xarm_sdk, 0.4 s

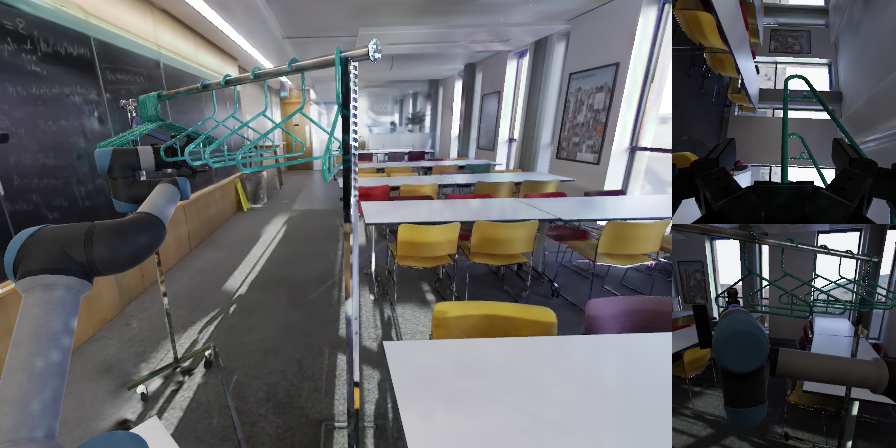R 425 659 644, 99 -12 -1, 1 3 100, 85. Camera 37 -504 723, 61 74 -28, 77 -64 -3
arm.set_servo_cartesian([425.4, 658.5, 643.9, 90.4, 2.0, 82.8])
arm.set_gripper_position(847)

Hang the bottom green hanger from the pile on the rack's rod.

arm.set_servo_cartesian([436.4, 704.8, 582.5, 91.4, 6.7, 90.3])
arm.set_gripper_position(849)
